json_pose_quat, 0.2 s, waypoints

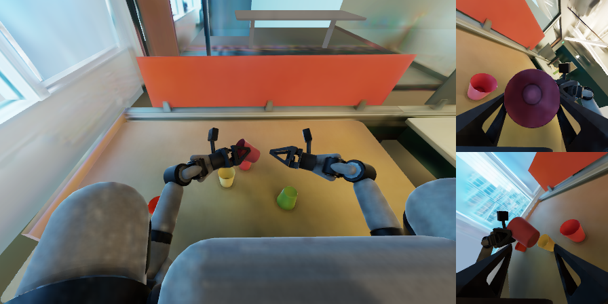R 499 -116 226, 47 88 -13, 54 -40 -74, 75. L 510 4 228, 51 -85 -11, -57 -43 70, 74. Base. Camera 64 61 683, 70 -1 -72, -1 -100 0
{"right": {"position": [0.499, -0.116, 0.226], "rotation": [0.541, -0.746, -0.089, -0.377], "gripper": 0.075}, "left": {"position": [0.510, 0.004, 0.228], "rotation": [0.526, 0.738, -0.091, 0.412], "gripper": 0.074}, "base": [0.000, 0.000, 0.000]}

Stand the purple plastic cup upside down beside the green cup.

{"right": {"position": [0.509, -0.104, 0.231], "rotation": [0.581, -0.722, -0.033, -0.375], "gripper": 0.076}, "left": {"position": [0.518, 0.010, 0.235], "rotation": [0.571, 0.712, -0.042, 0.406], "gripper": 0.069}, "base": [-0.001, 0.000, 0.000]}
